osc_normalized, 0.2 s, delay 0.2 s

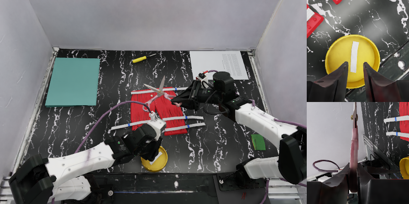R 279 -51 214, 38 86 -33, -19 -27 -94, 9. L 133 42 81, 36 -57 -74, -68 -70 21, 24. Camera -171 92 945, 52 -7 -85, -10 -100 2

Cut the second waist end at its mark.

[0.032, -0.031, -0.012, -0.004, 0.002, -0.022, 1.00, 0.062, 0.005, 0.038, -0.116, 0.087, 0.107, 0.46]
